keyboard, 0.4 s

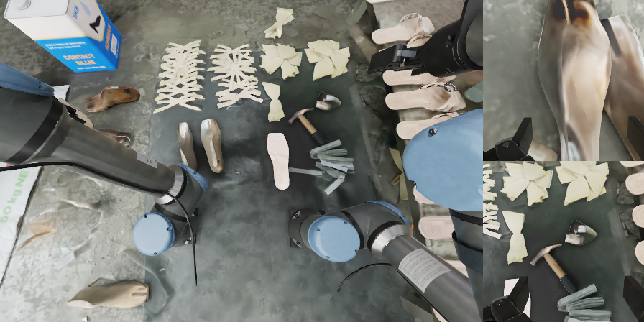R 321 341 284, 3 89 46, 100 0 -6, 88. L -665 674 282, 31 94 -15, -2 -16 -99, 87. Camera 751, -2 97 23, 100 2 0

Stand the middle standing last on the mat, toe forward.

L> d9 f29 s5 x1
